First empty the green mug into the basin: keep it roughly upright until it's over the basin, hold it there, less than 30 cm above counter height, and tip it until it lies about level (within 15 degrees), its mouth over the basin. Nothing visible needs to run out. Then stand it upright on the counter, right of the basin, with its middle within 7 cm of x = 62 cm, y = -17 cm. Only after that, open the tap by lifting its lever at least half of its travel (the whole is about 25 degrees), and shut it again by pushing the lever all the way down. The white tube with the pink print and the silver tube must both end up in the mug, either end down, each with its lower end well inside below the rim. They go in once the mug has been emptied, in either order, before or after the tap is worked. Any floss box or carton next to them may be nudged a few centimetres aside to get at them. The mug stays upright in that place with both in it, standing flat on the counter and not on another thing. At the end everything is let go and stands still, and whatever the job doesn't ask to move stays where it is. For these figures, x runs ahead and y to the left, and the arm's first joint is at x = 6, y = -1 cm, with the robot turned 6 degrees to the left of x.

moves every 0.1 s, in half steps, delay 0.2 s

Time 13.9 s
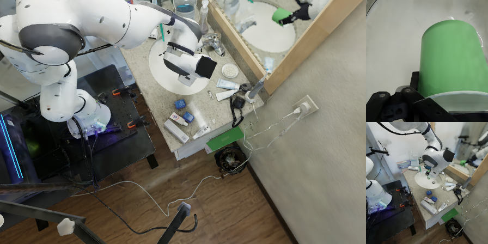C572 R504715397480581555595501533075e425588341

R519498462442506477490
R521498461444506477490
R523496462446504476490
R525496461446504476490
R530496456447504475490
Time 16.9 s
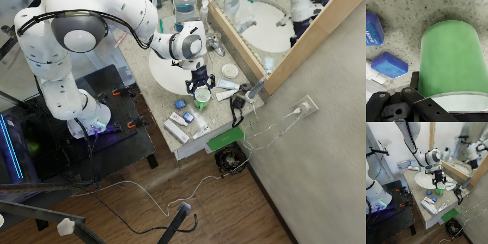C572 R526725352516579441596502528075e433595353

R512504519500496496490
R510506515
R506506508
R504504503
hold
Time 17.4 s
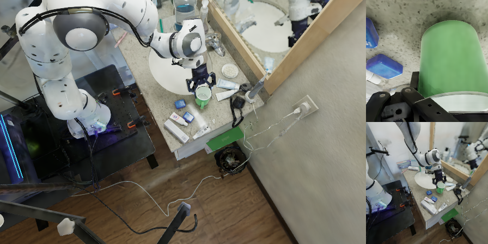C572 R527725355518578440595501530075e434596355

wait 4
R498504501
R498508501
R497508499
R499510498
R499508498500500500514
R497506499500500500513
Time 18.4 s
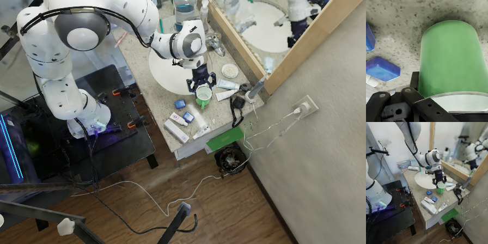C572 R528726355519578441595500531075e434596355

R496504497500500500513
R495504498500500500507
R494494501
R491482504
R489472505
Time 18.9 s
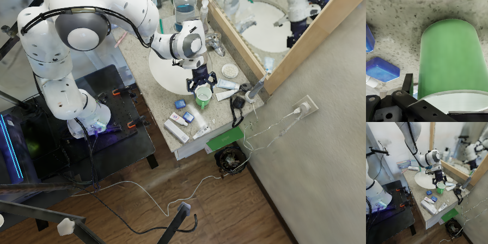C572 R528726355519578441595500531088e434596355

R487460509
R485452510
R481448512
R474444511
R471444510499502507500
R467432510502504508500
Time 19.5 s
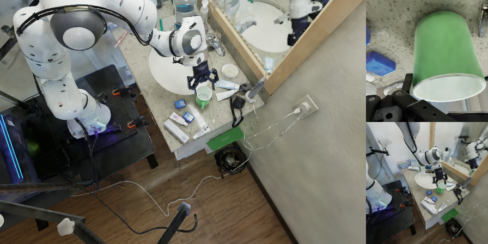C572 R530721357522578442595497531088e432595354

R463422507504508507500
R462434486513518505500
R458452465523528502500
R456472443530536501500
R455488426533540499500
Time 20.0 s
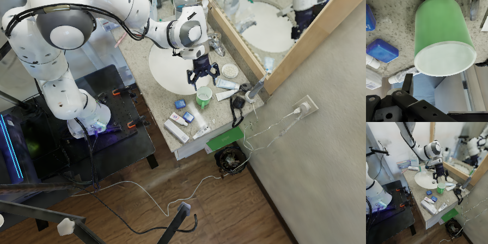C572 R529711358520580443596494526088e427591352

R457496427536540496460
R456500433539542494460
R454500438538542492460
R455498442538542492465
R456498443539542489475
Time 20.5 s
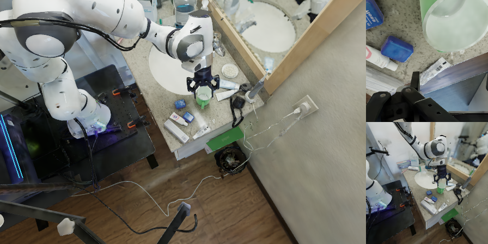C572 R526709345510589456599489500070e422587344

R457498445539544489485
R457502445539544489495
R458506443538542492500
R458512443538540492500
R462516441538540492500
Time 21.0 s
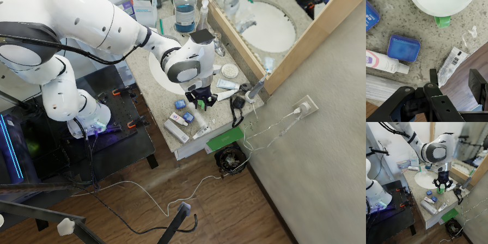C572 R523710332507596474594485470039e418585337

R463522438539538489500
R464526435539538489500
R464530440535536489500
R467528447531532491500
R472526461528526493500
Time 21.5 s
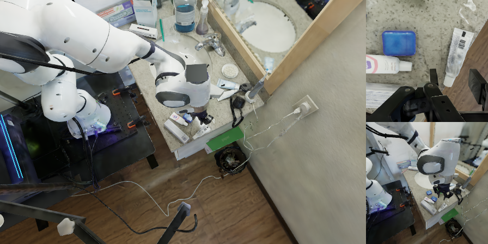C572 R519714318509599494581489443039e416584332

R479518479520516495500
R484518486515512495500
R488518488513510496500
R488520488513510498500
R488520486513510498500
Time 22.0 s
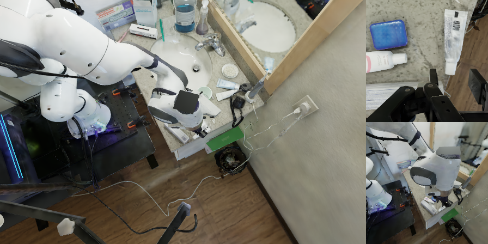C572 R516717310513599505571494430039e416584330

R488518486510508497500
R489516487510508497500
R489516487510508497500
R490516489510506497500
R490514494508504498500
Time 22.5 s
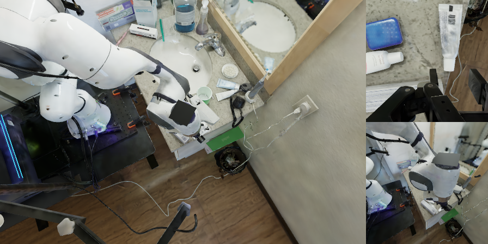C572 R515720307515598509566497425039e417585329

R492510497506502499500
R493508504
R494506505
R494504505
R494504505
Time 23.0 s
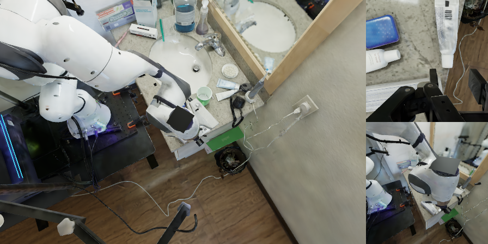C572 R514721305516598511564499423040e418585329

R494504505
R496504504
R497502504
hold
hold
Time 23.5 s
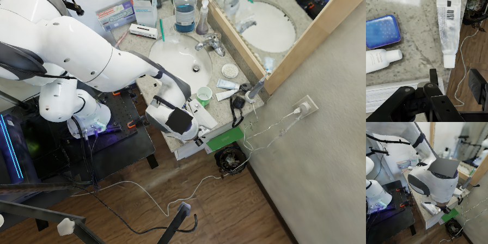C572 R514721305516598513564500423040e418585329

hold
R504512500
R508526498
R512538496
R516544496
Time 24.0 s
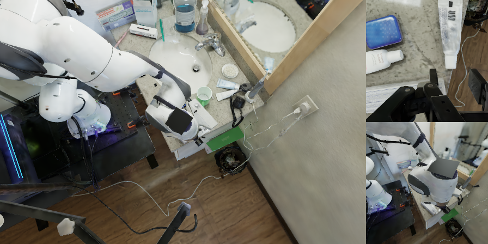C572 R514722306516598513564500423040e418585329

R517546498
R520542499
R521538498
R522534496
R522532496
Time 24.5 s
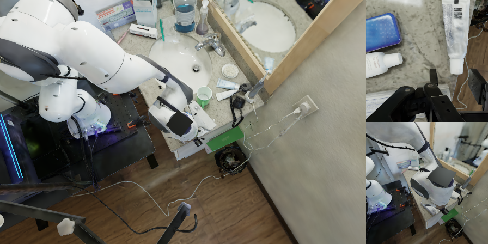C572 R514729306515598514564501423040e424588329

R521532496
R521528496
R521526498
R519516497
R518510496
